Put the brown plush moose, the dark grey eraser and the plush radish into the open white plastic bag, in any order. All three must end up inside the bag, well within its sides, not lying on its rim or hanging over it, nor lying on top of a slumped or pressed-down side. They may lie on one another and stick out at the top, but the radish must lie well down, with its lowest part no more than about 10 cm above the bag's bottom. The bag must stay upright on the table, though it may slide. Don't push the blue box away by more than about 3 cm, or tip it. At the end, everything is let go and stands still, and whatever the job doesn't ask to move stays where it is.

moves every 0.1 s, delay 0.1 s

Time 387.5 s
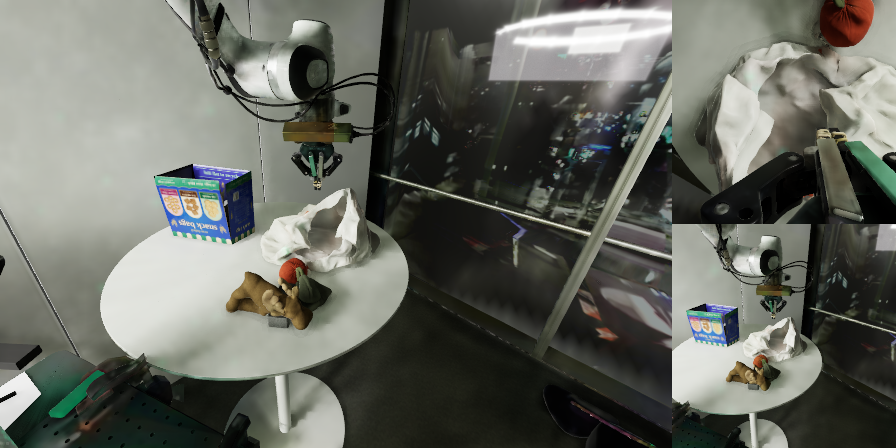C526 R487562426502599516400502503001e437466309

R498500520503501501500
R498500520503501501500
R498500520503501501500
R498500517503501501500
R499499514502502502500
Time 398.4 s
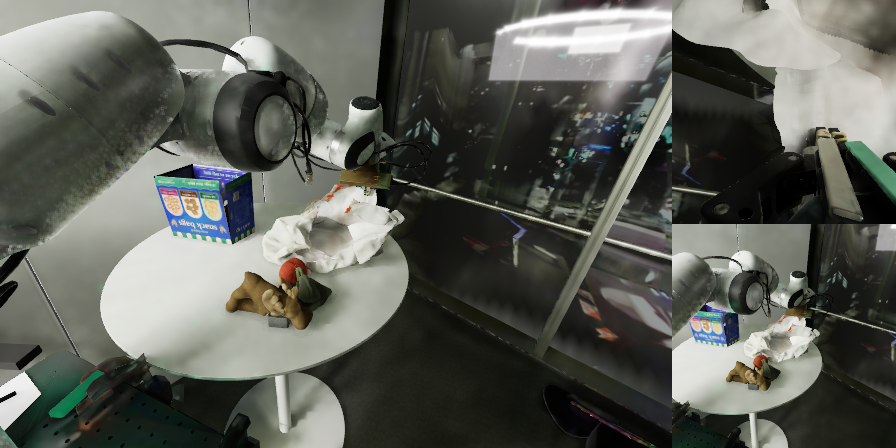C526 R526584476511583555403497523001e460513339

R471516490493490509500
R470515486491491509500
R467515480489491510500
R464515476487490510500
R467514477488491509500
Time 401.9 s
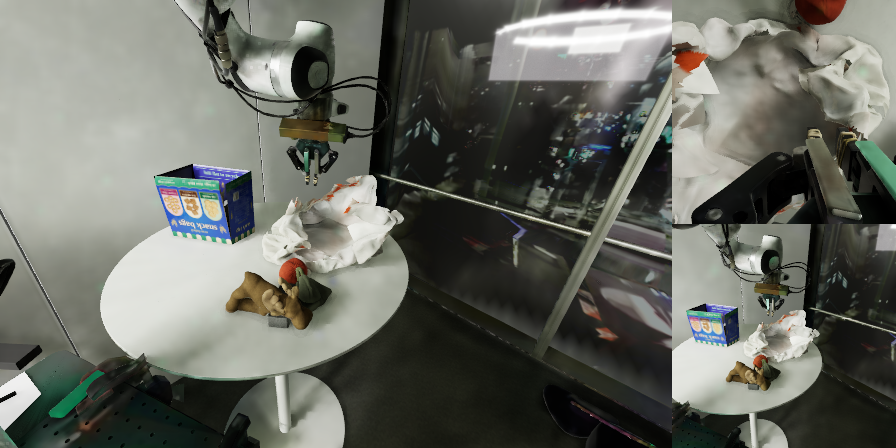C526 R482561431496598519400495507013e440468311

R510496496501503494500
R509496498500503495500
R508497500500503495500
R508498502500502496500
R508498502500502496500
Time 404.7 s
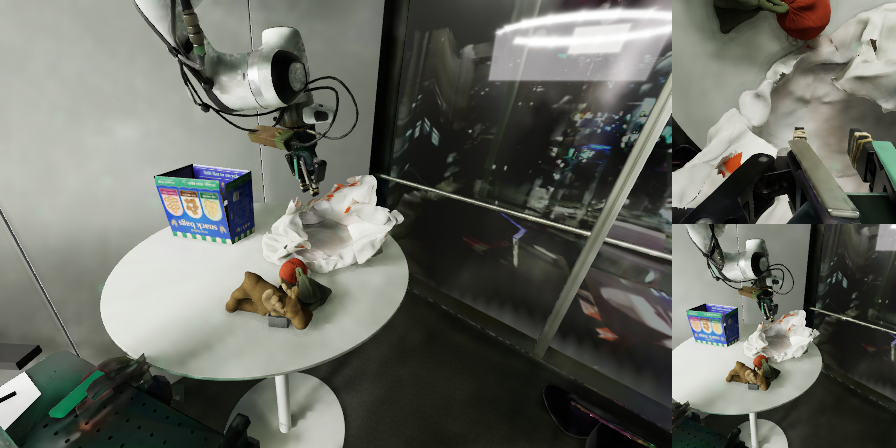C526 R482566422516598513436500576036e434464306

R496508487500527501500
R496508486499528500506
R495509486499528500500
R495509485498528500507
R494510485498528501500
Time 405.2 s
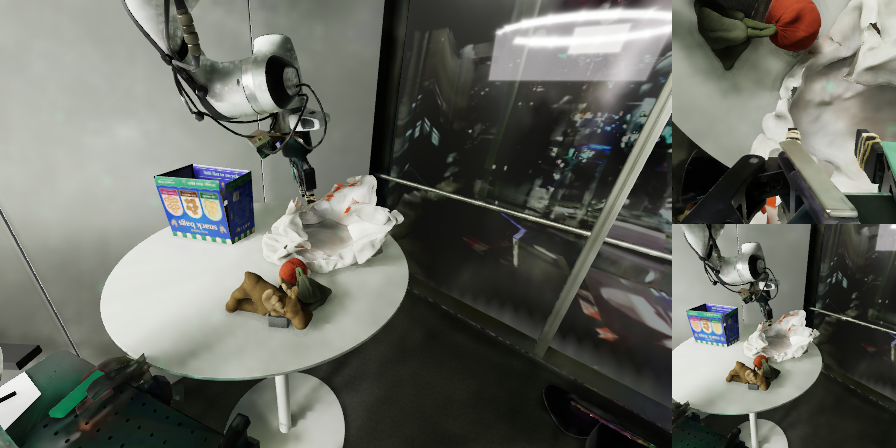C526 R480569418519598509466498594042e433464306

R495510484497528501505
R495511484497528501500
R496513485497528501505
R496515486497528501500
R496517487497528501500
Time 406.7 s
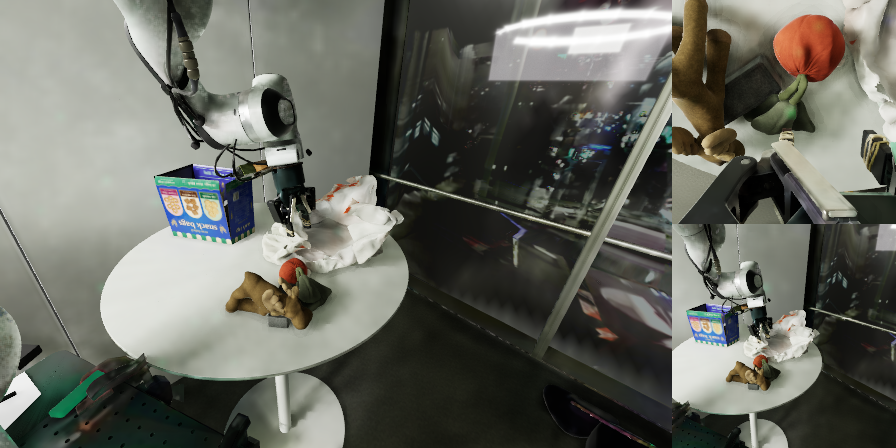C526 R477588404517598488566497575050e431467312

R493516497498515503500
R494514499498512503500
R494512499499511503500
R493513499499511503500
R493513499499511504500
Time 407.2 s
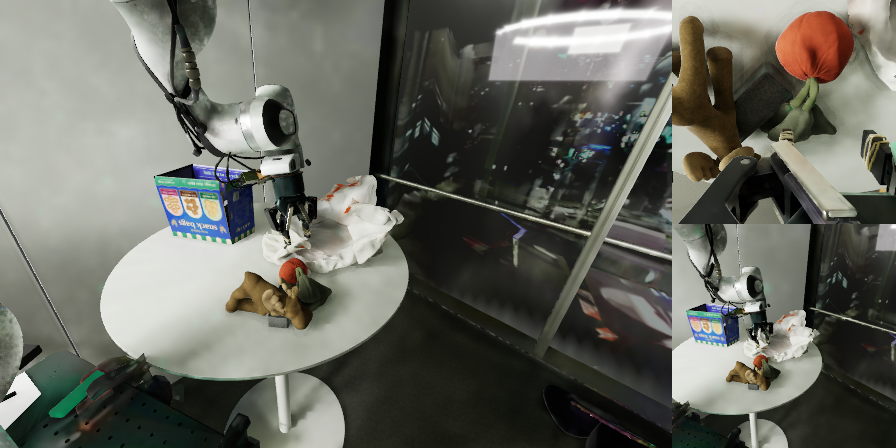C526 R476592402516598486577497564050e431468314

R493514500499511504500
R494513501499510503500
R495510502499507503500
R495508503499504503500
R495506504499503503500
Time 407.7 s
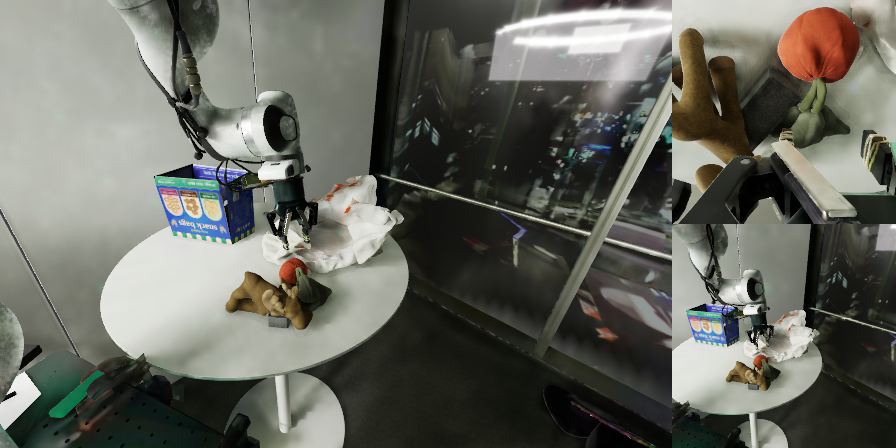C526 R475594401514598484582498557050e431468315

R495505504499502503500
R495505504499502503500
R497504504
R499502504
R500501504
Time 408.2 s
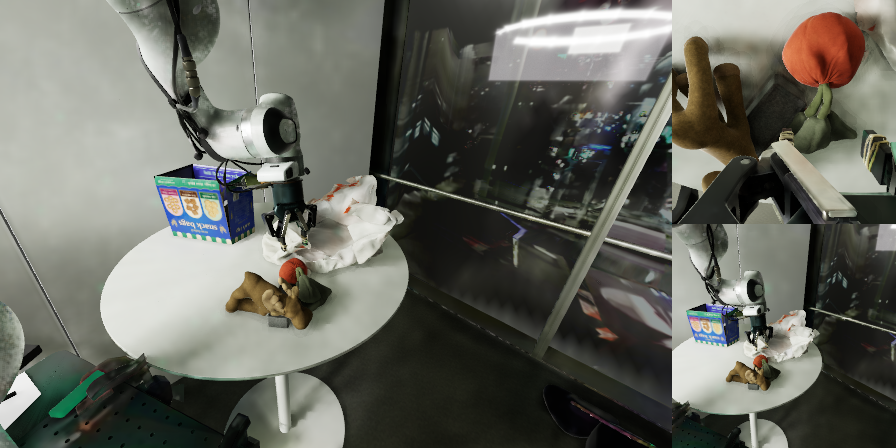C526 R474596401511598484584499555050e431469315

R501499502
hold
hold
hold
hold
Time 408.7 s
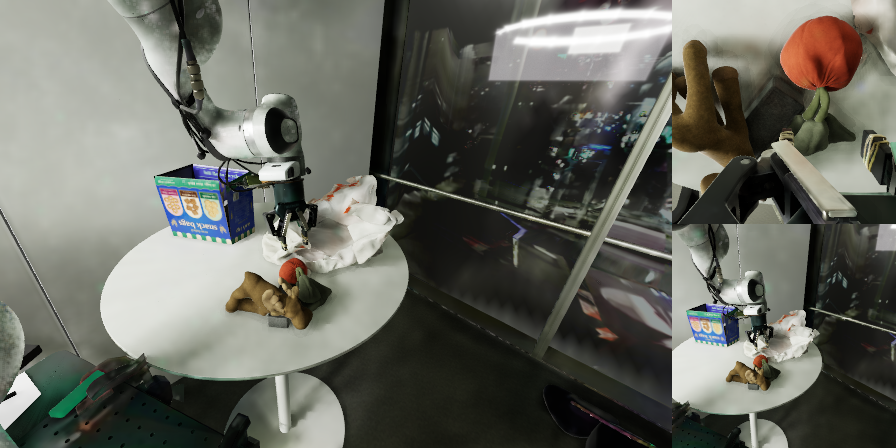C526 R474596402511598483584500555050e431470317

hold
hold
R500509500500499500500
R501518501501498500500
R502527501
R504534502501497500500
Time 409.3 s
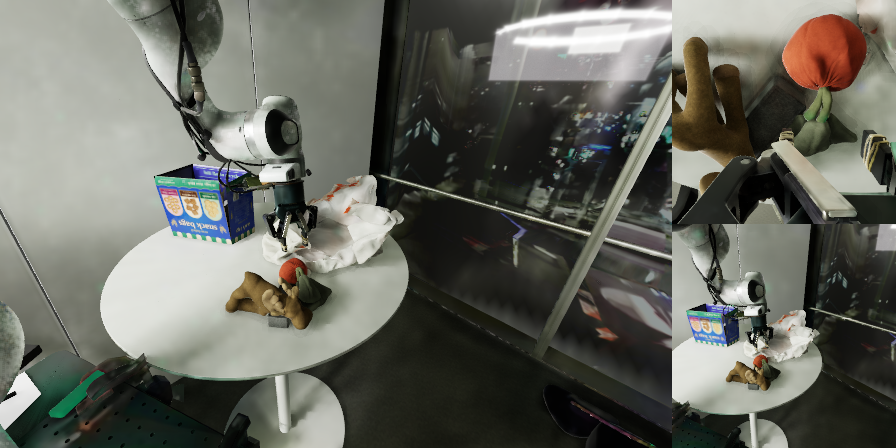C526 R474597402511598482583501556050e431471318

R505539500
R507542498
R507538498
R506533497503500500500
R505527497503500500500
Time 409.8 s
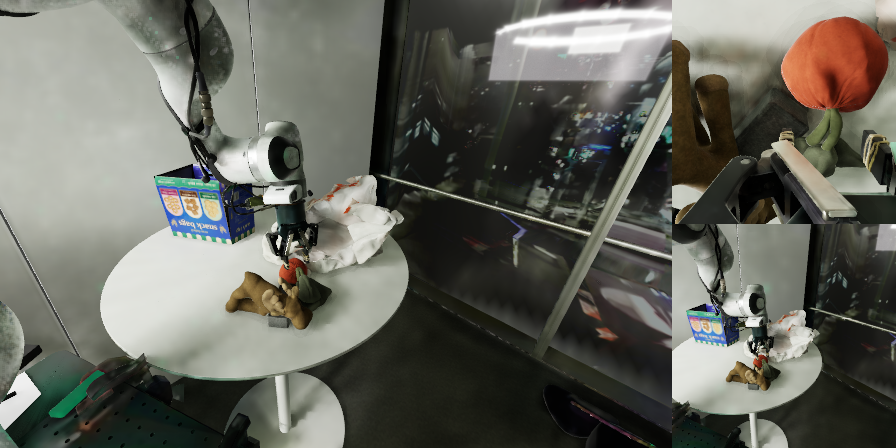C526 R476612401511597481582502558050e432476324

R504523498503500500500
R503516499503500500500
R502510499503500500500
R501505500503500500460
R501502501504500500460
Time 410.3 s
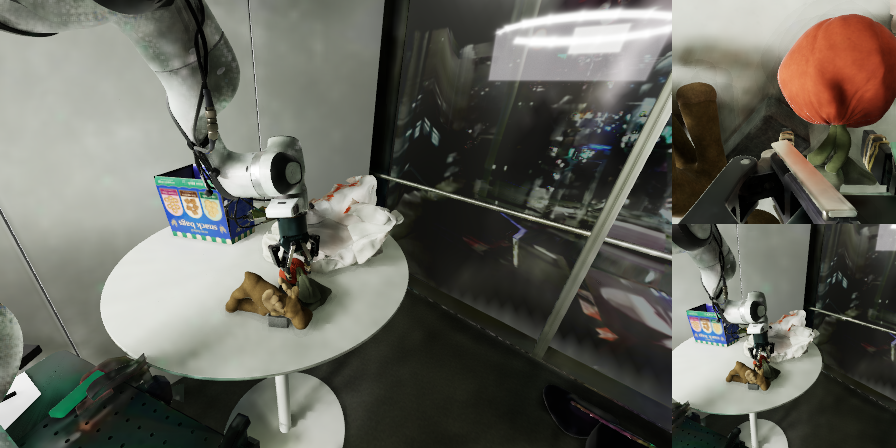C526 R476617400511597481582502558048e433478327

R501501501504500500460
R501502500503500500463
R500501498502500501472
R499500498502500501480
R498500498501500501485
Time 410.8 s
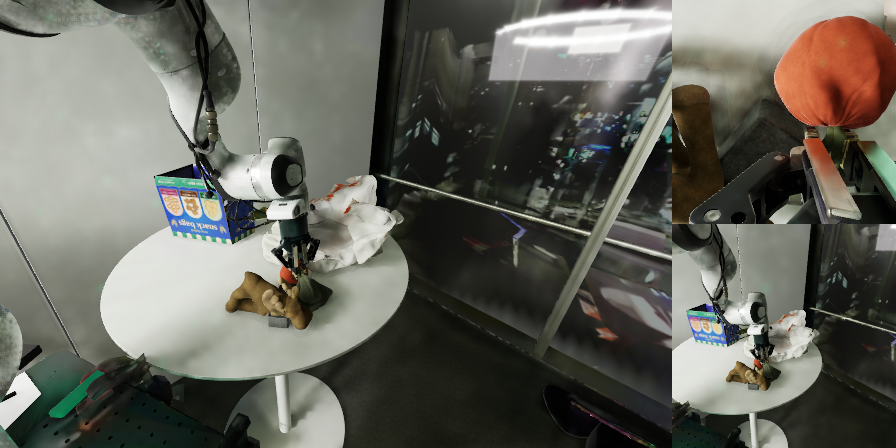C526 R477618401512598483582500558016e433478327

R497499498501500501485
R496499498500500500485
R497499498
R497499499
hold
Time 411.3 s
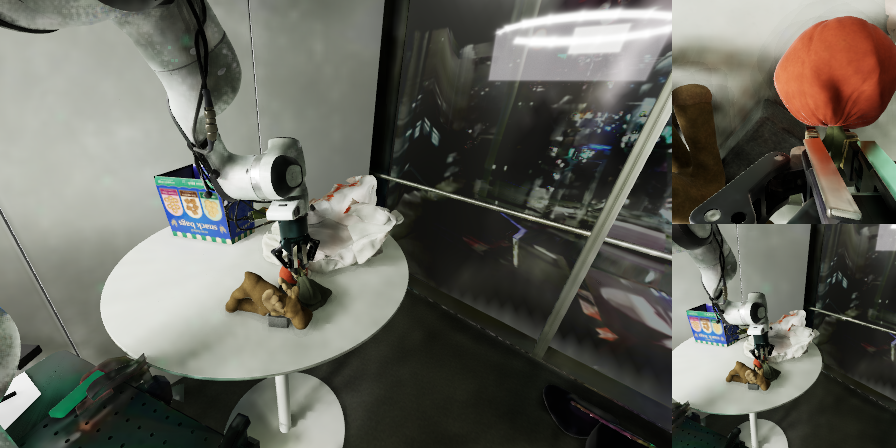C526 R477618400511598484582500558016e434478326

hold
R500485500
R501471500
R501453500
R500439498
R501430496
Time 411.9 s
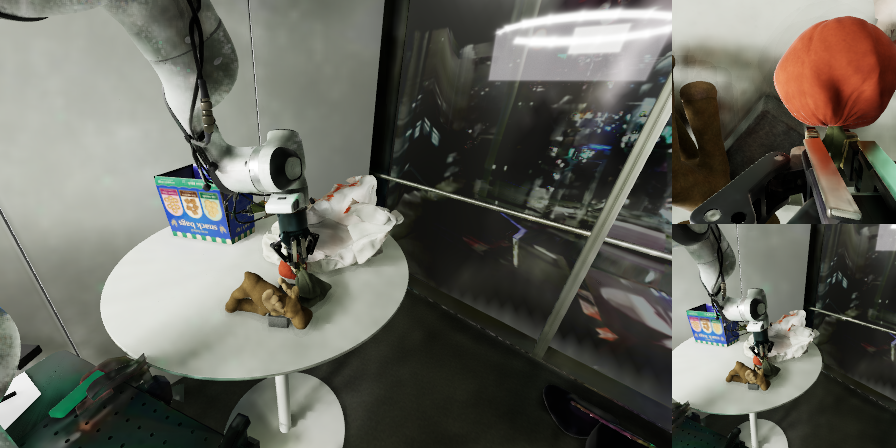C526 R476609401510598485582500557016e433474322

R502428495
R504429496498496498490
R505432497497493498490
R506442499497486498490
R507452502497481498490
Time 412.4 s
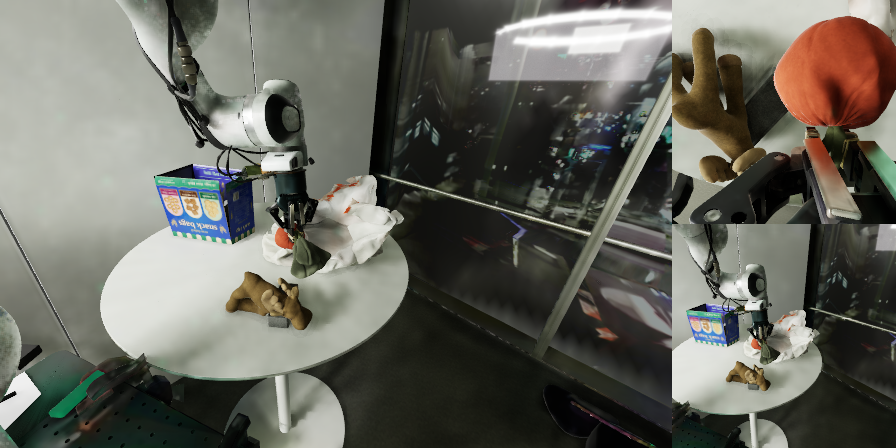C526 R475587401510599487580500560016e432466311

R507464503497476498490
R507473505497474497490
R507480505497473497490
R506483506497473497490
R506485506498473498490
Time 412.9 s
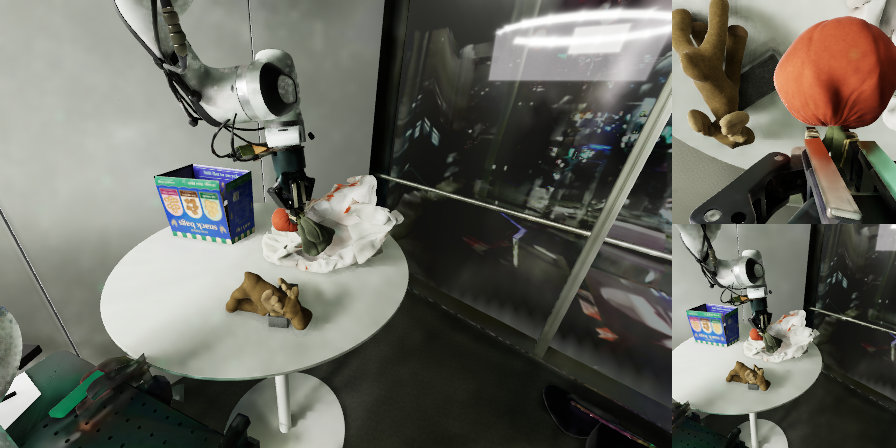C526 R476575403514599491555500583016e431463305

R506486507498472498490
R507486508499472497490
R508487508500472497490
R508488507500472497490
R508488506500472498490
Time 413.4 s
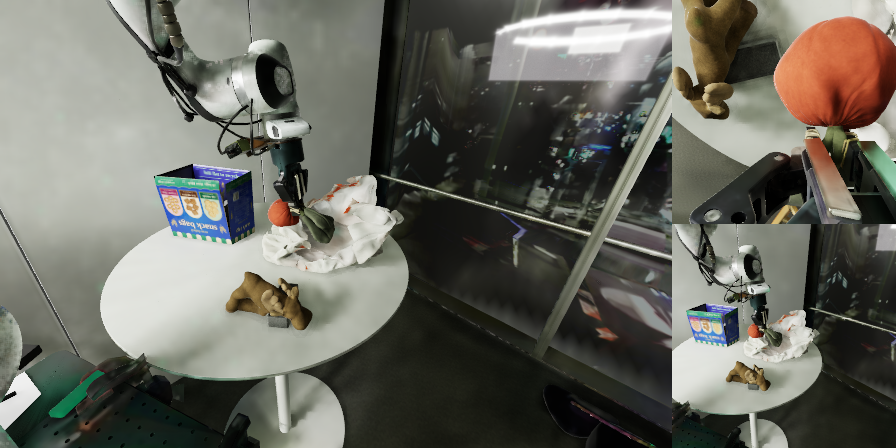C526 R476572405517598496524500597015e430462303

R508488506500472498490
R508488506500472498490
R508488506500472497490
R507488506500472497490
R507488506500472498490
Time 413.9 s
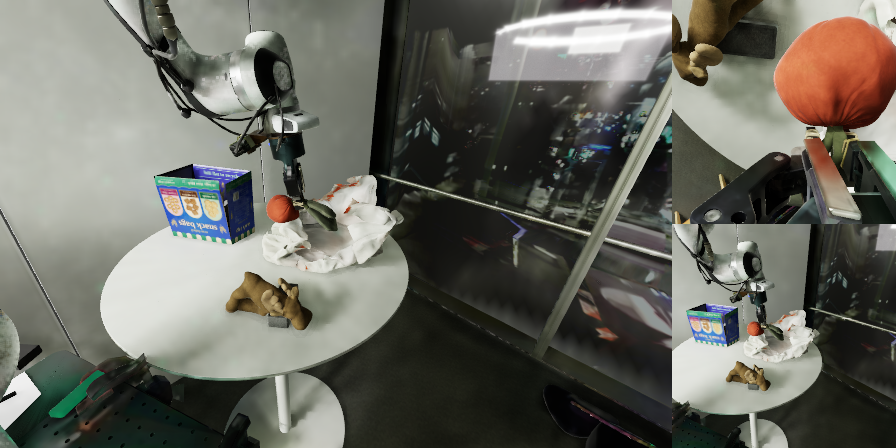C526 R477568408518598502488500599015e430461300

R507488505500472498490
R507488506500473498490
R506489506500473499490
R504489507500473499490
R503489507500473500490
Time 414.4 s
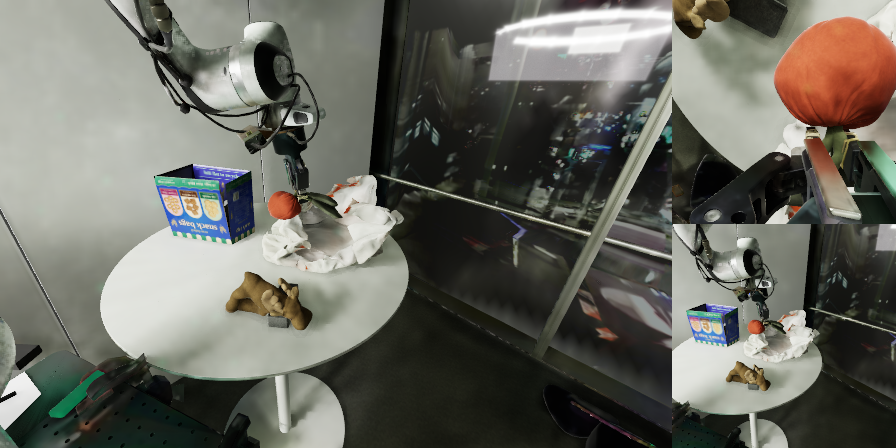C526 R478565410518598508455501589015e430460298

R503489507501473500490
R503489508501473500490
R503490508501473500490
R503491508500473500490
R503494509500473501490
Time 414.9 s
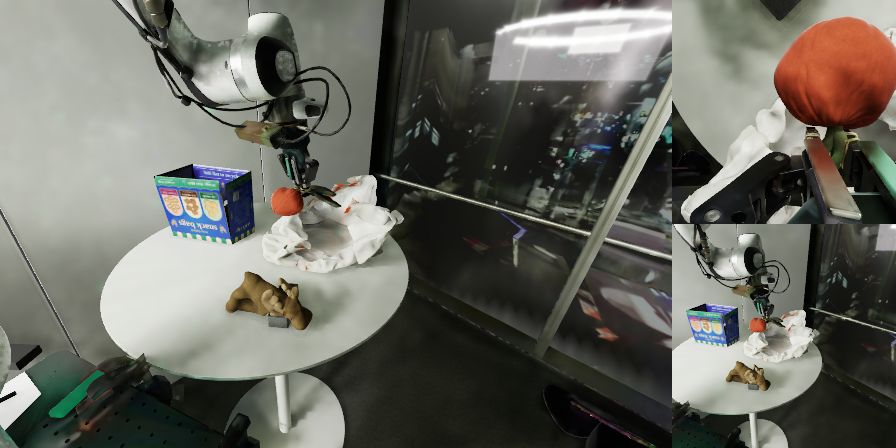C526 R479562412514598514427501568015e431459296

R504496510501473501490
R505501512501473500490
R506504514501474500490
R505506513500481500490
R505509513500486500490
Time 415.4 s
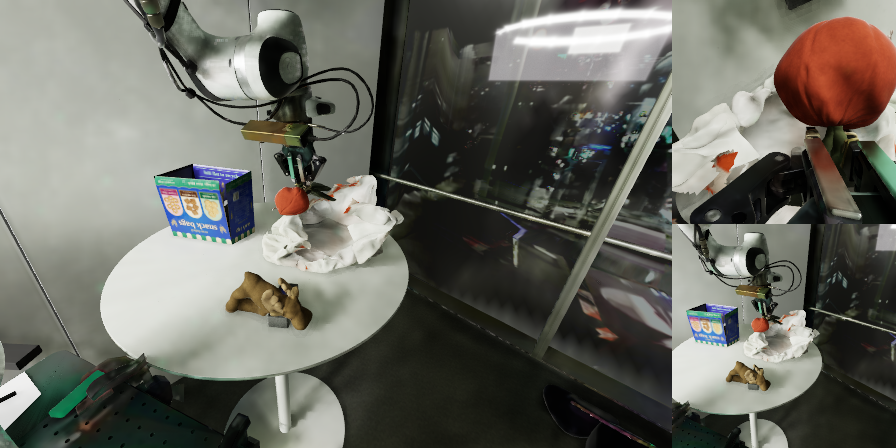C526 R479561413508598518409500541015e431460296

R506510514500488500490
R506510515501489500490
R507510515501490500490
R507510515501490500490
R507508514500493499490
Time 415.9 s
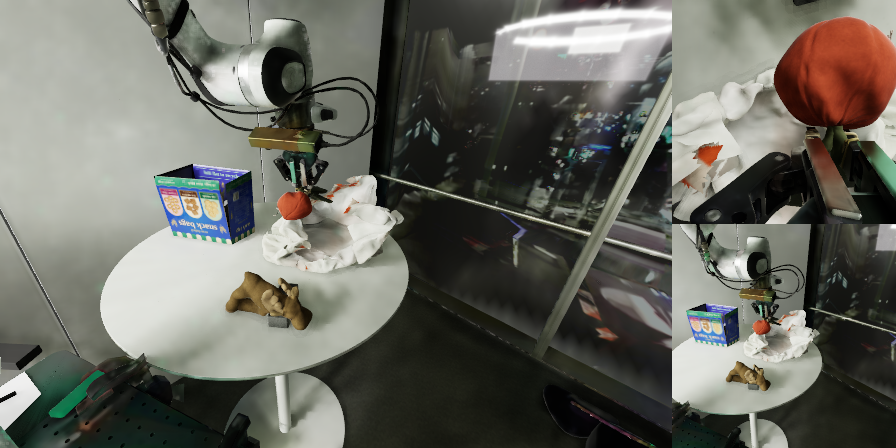C526 R478565414505598519404500528015e432460298

R507505513500496499490
R506503512
R506501512
R507500512
R506501511
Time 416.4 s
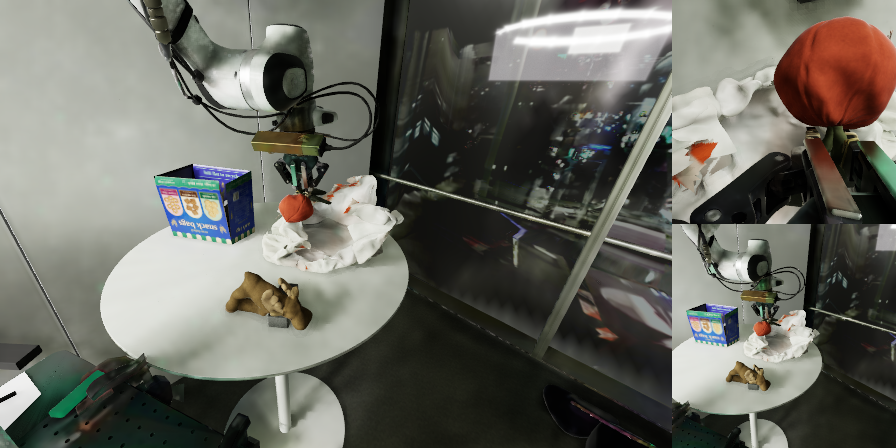C526 R479566415505598519403500525015e432461299

R505501508
R503501504
hold
hold
R499499498
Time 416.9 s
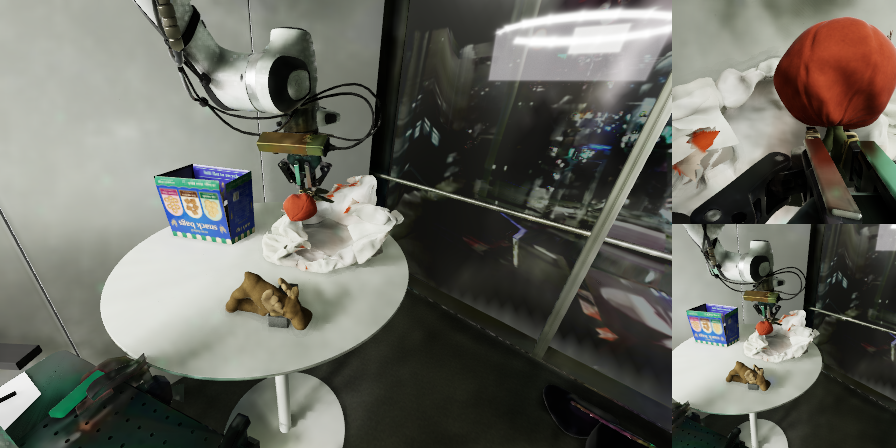C526 R480566418505598519403501524015e433462303

R498499497
R498499497
R498499497
R498499497
R498499497
R498499497
R498499497
R503507508
R507514520
R512522532499501501490
R516529542
R519533547499502500490
R520535549
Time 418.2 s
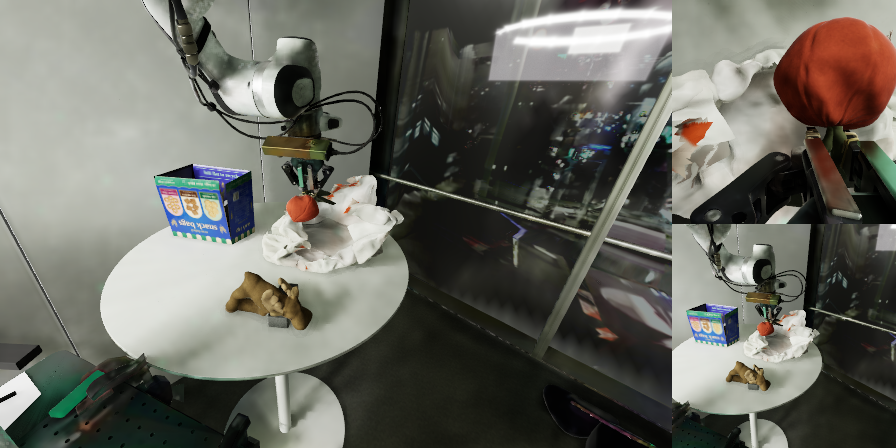C526 R482571425504598519403500525015e435467310

R520534550499502500490
R519532550
R517532550499503500490
R516532550498503500490
R514531547498504500490
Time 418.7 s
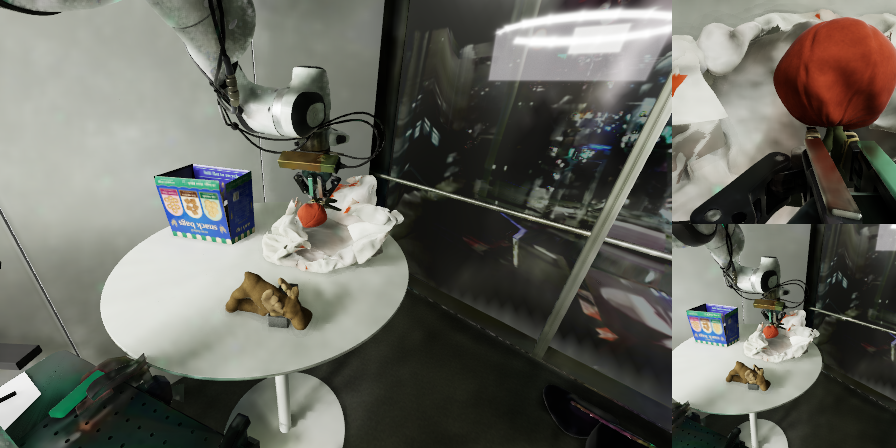C526 R487582440505598517403500526015e439478324

R512533548499505500490
R512534548500506500490
R510532544500505500490
R510534544500506500490
R509536544501506500490
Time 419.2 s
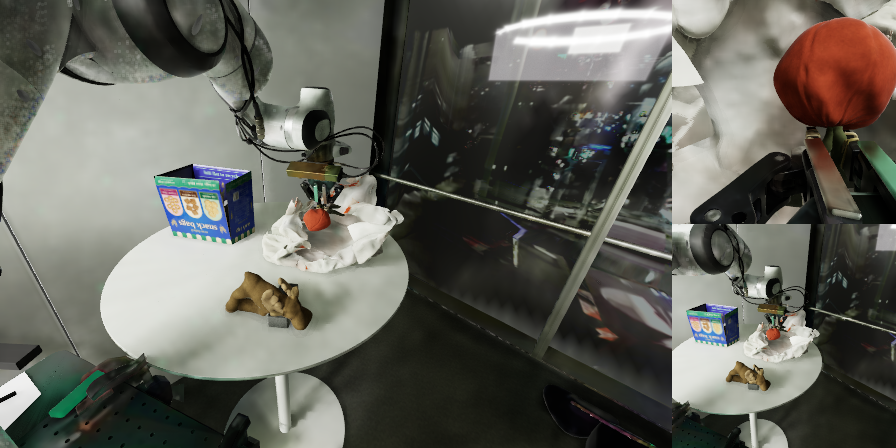C526 R490591452505599516404500529015e442491335

R508530538501506500490
R504535535502505503490
R500536533503504505490
R500530527503503505490
R498529522504502507490
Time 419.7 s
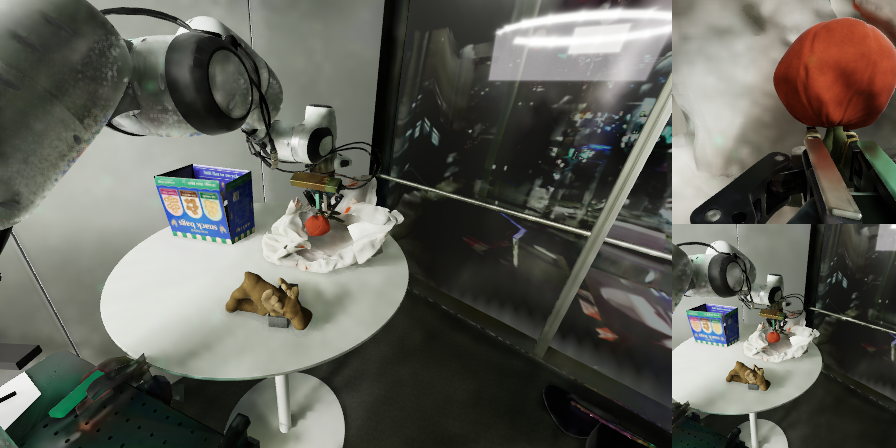C526 R490602462502598517406497533015e445506342

R496526517504501508490
R495524514504500509490
R496520512503499507490
R496517510503498506490
R495515508503498506490
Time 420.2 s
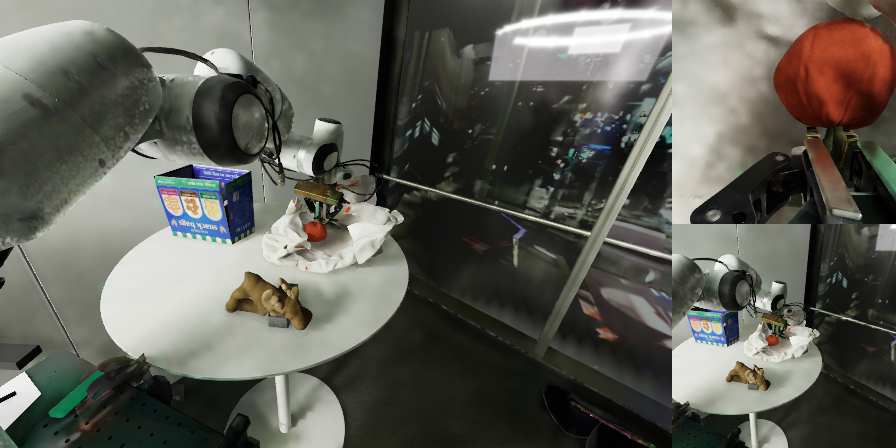C526 R488610466492597521407485533015e449515344

R495515507503498506490
R495514506502499505490
R496515505502499505490
R496515505502499505490
R497513505502499504490
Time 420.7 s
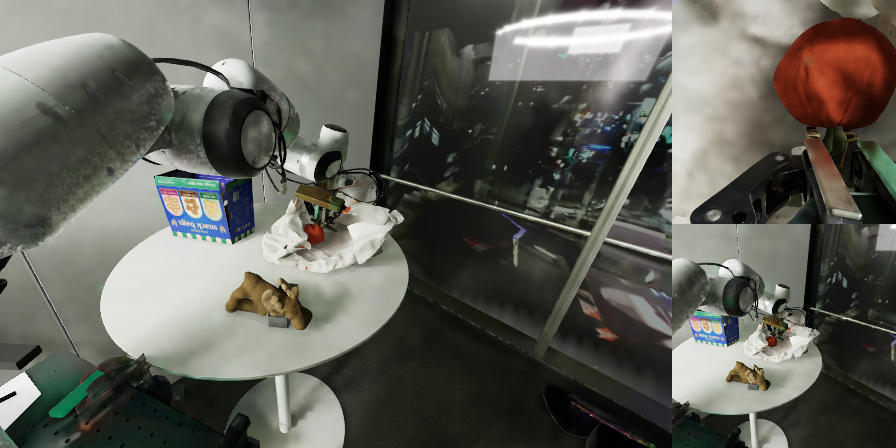C526 R485612467485596523407478531015e451517344

R499511504501499502526
R500508504501499501526
R499507504500500500525
R499507504500500500516
R500508503500500500507
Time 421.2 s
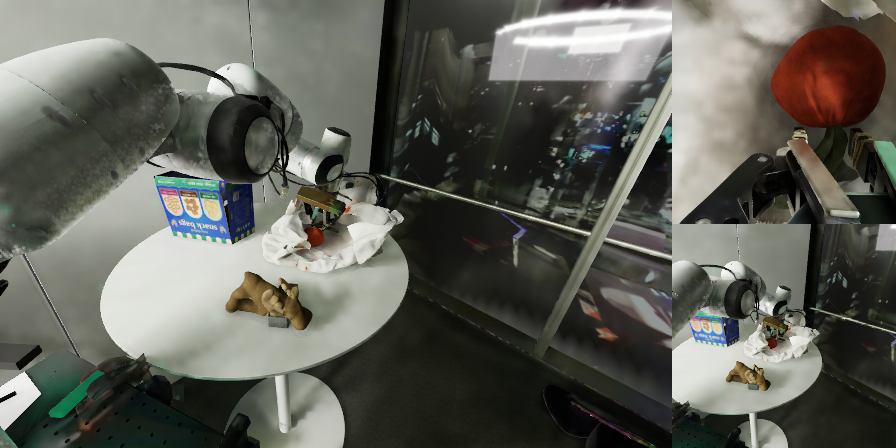C526 R485613467483595524408476529037e452519344

R500508503
R501506502
R501503501
hold
hold
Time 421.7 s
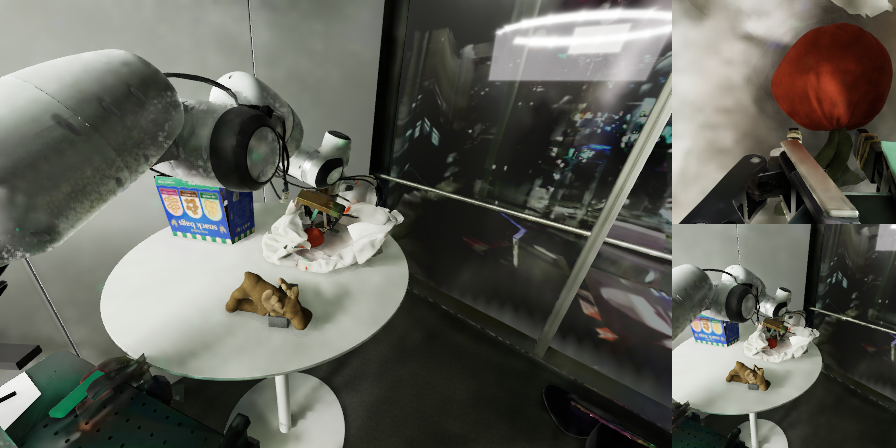C526 R485616468483595525408475529040e452521345

hold
hold
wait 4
R507488498497502494500
R514476497495503488500
R520462493493505483500
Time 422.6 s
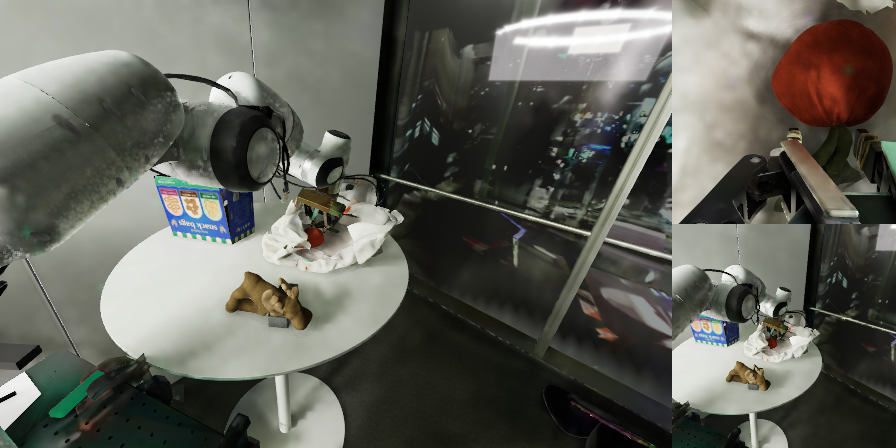C526 R486615468484596524407477530040e452520345

R521451490492505480500
R514442477492503483500
R509439465493500488500
R503438451493498494500
R500438441492497497500
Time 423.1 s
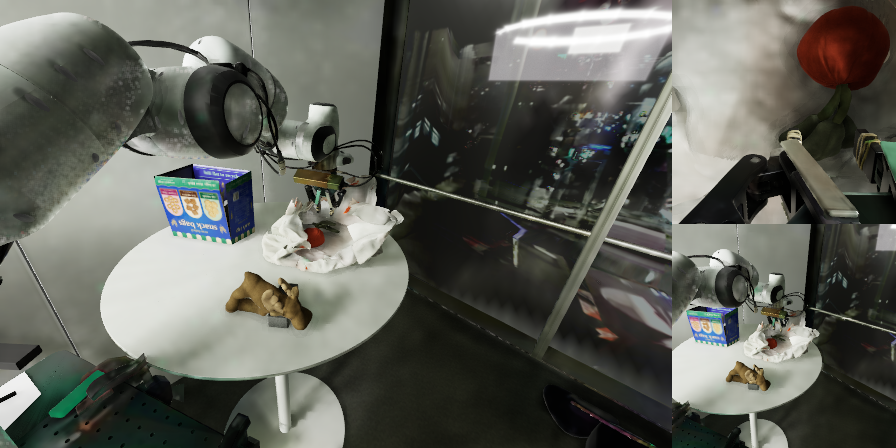C526 R491597466503598519405497532040e446510343

R496439434492495499500
R491440431493493500500
R485447427494493500500
R481452423495494500500
R484470438496496500500
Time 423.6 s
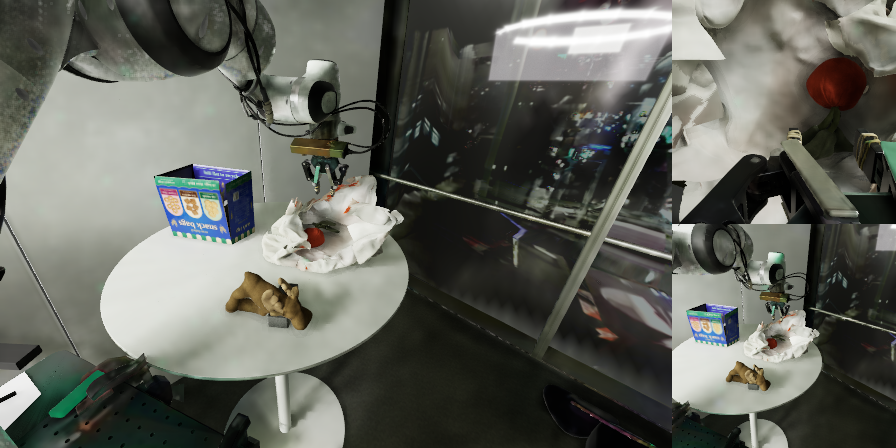C526 R490574449502599512404499527040e443488332

R482480442497498500500
R481487445
R480489444498500499500
R485491457
R484492457501507498500
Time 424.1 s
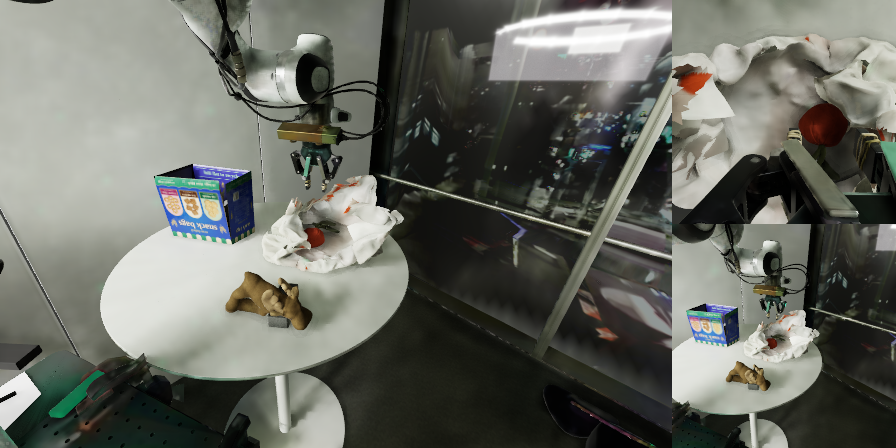C526 R484566430500600507403498525040e438472318

R483494455501514498500
R485497460501514497500
R483498461501518498509
R483500462502522498509
R484502464502526498513
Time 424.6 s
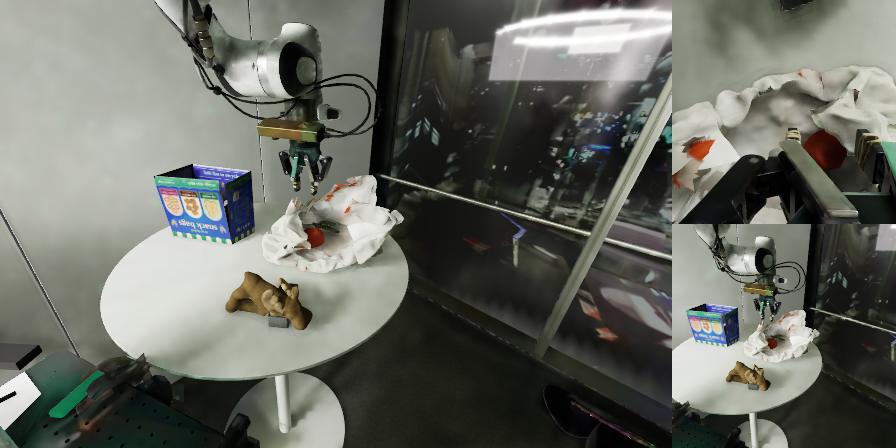C526 R478565420501600506408498540046e435465309

R484504465501527498505
R485505467501527499509
R486505470501528499500
R487506472502528499509
R487506473502528498505
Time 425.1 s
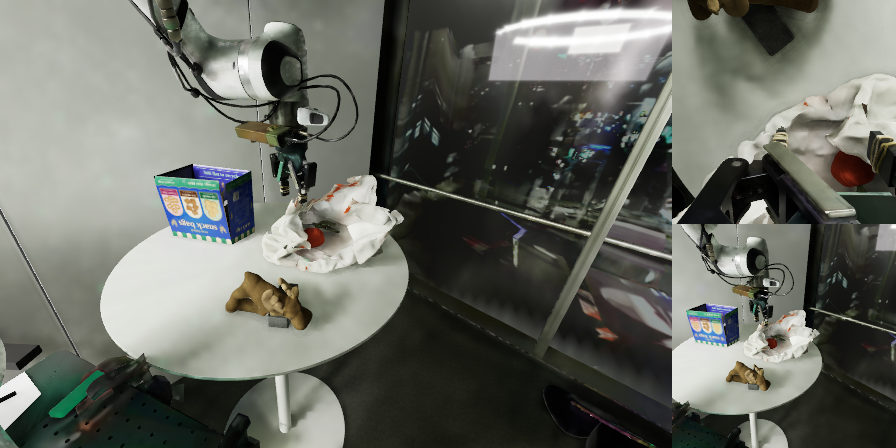C526 R472567409502600503429499571060e432461301

R487507473502528498509
R487507472501528499505
R487508473502528499510
R487509473502528499505
R487511473502528499510
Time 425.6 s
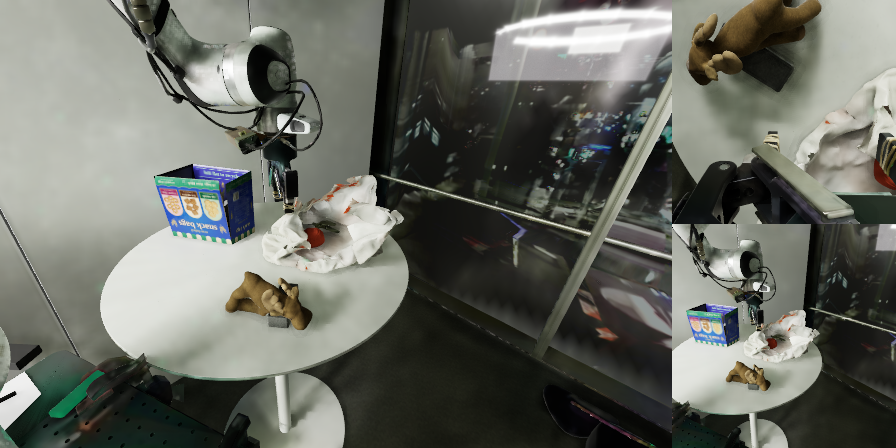C526 R467570402502600500455501589072e430459296

R486513473502528499500
R486514473502528499505
R486516473502528499500
R485518473502528499500
R485519474502527499500
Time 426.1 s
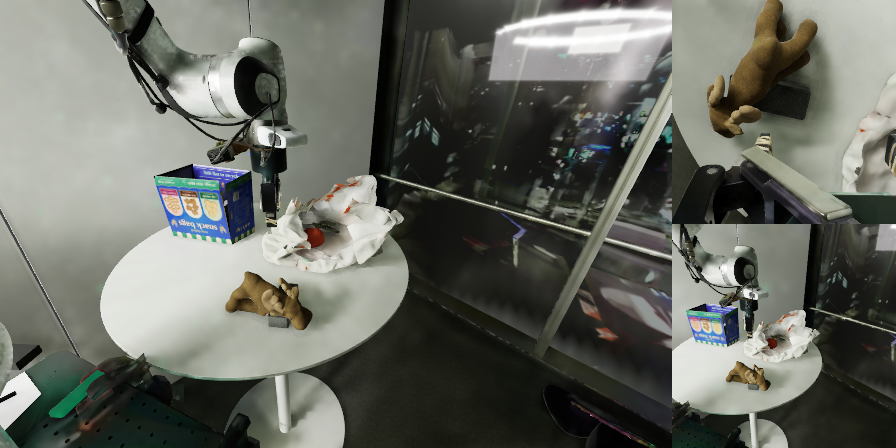C526 R462576393501600498492502600079e429458292

R484521474503527499500
R484523475503528499500
R488516480503520499500
R488515482503518500500
R489514484503517500500
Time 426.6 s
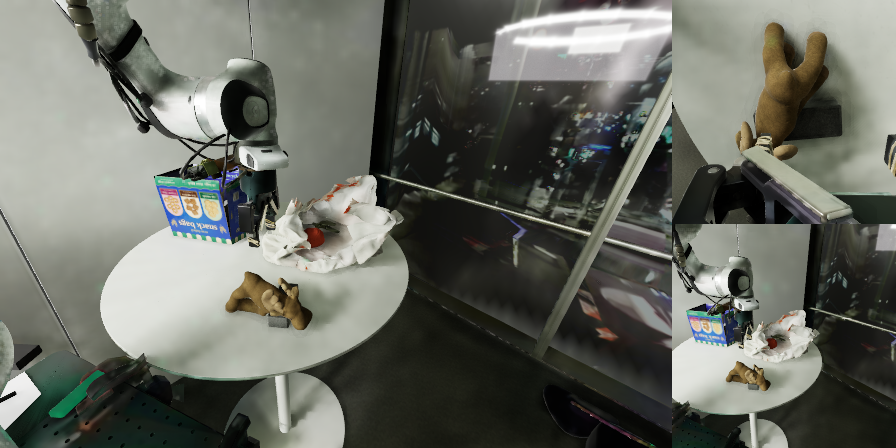C526 R458584386501600497522503598079e428457290

R489514485503516500500
R490511487504513500500
R490509489504512500500
R491507490504510500500
R491506491503510501500
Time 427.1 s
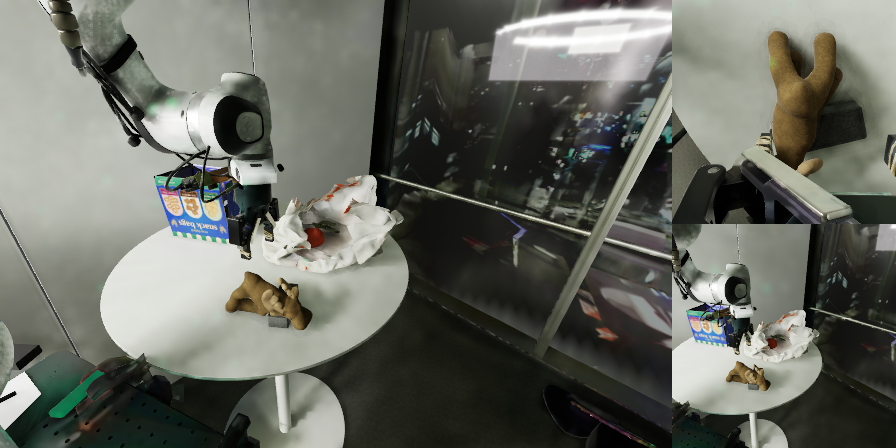C526 R456589382501600497535503593079e428457289

R491506491503509501500
R491506492503509501500
R491506493504509501500
R491505494504508501500
R492503495504506501500
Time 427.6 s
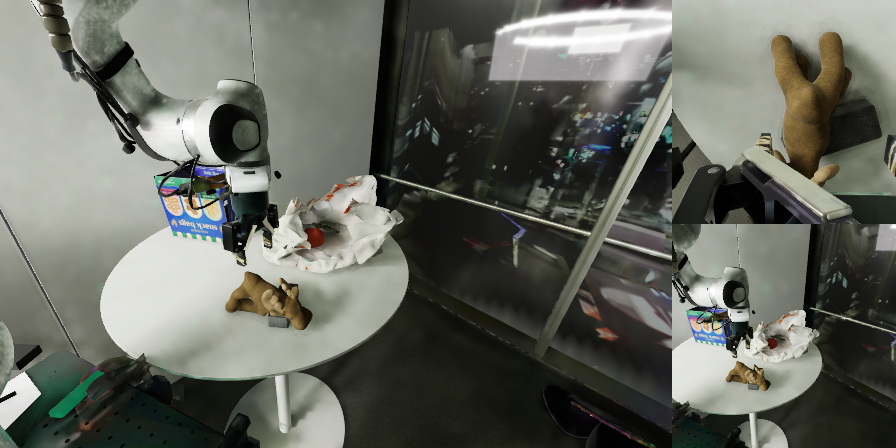C526 R455592380501600497544503590079e428457289

R493501496503504501500
R494499497503503501500
R494499498503503501500
R494499498503503501500
R494499498503503501500
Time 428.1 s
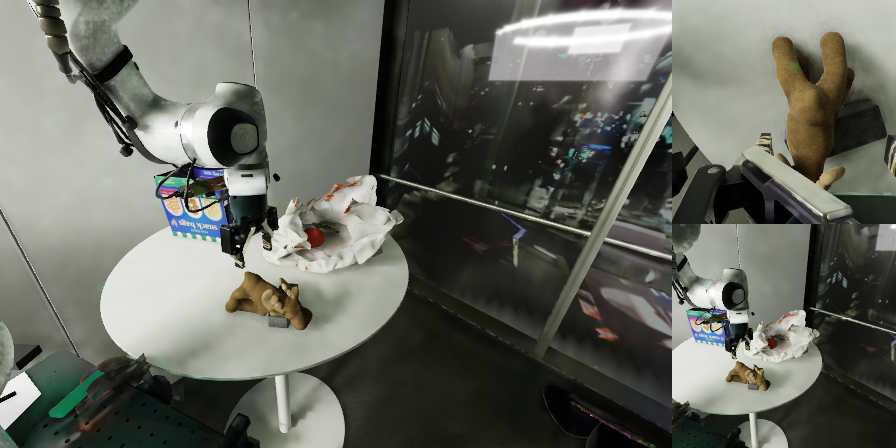C526 R454593380500600497546502589079e428457289

R495498497503502501500
R496498497
R498498498
hold
hold
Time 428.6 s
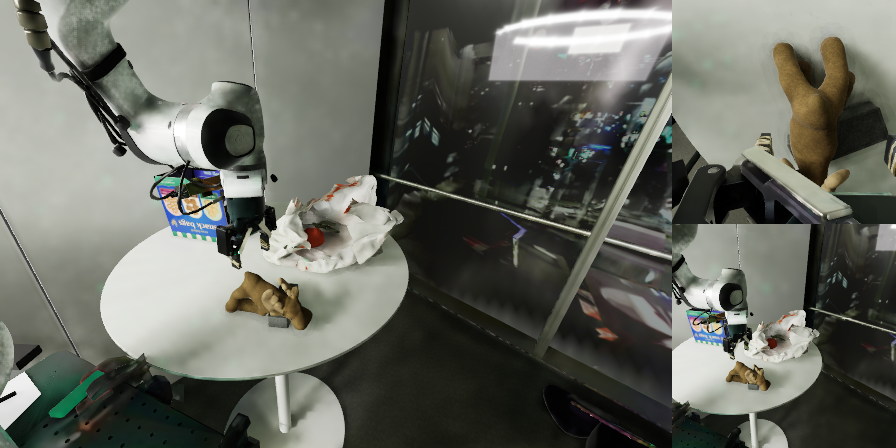C526 R453592379500600500548500588079e428457287

hold
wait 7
R501512503500499500500
R501523504500498500500
R500536504
R500545503499497500500
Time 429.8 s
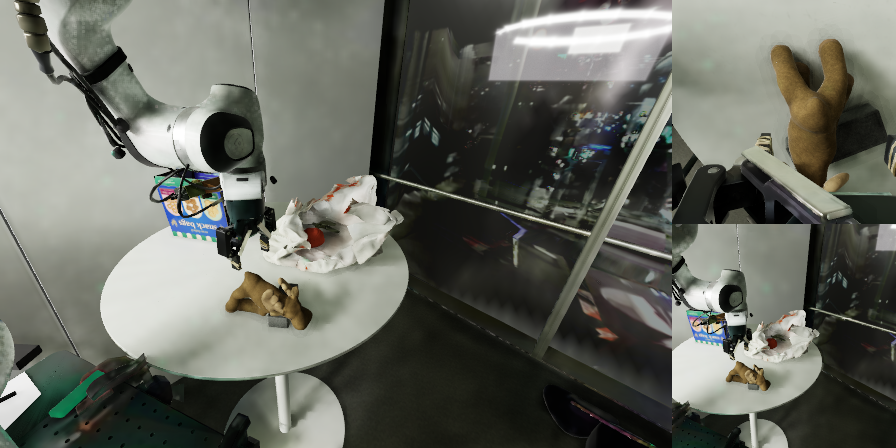C526 R453594380500600501548499588079e428457289

R501546502499497500500
R502544501499497500500
R502538501
R501533502
R500521502
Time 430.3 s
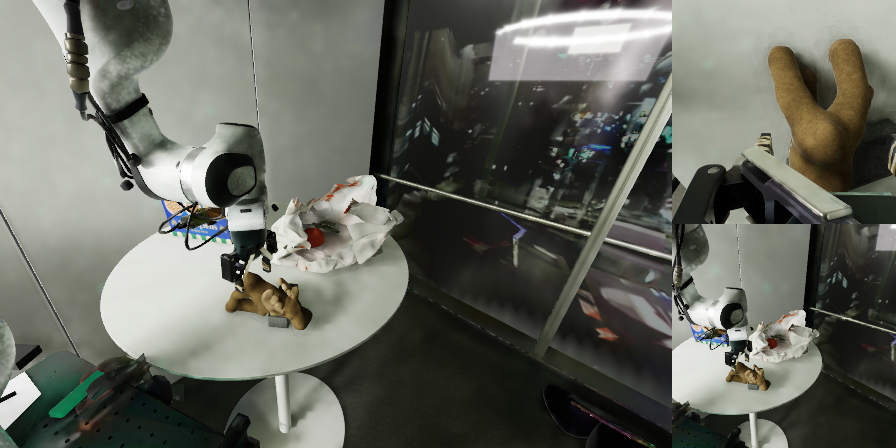C526 R453611379500600500547500588079e429461301

R500512503
R499504504500498500460
R499501504500498501460
R499500504500498501460
R500500504500498500460
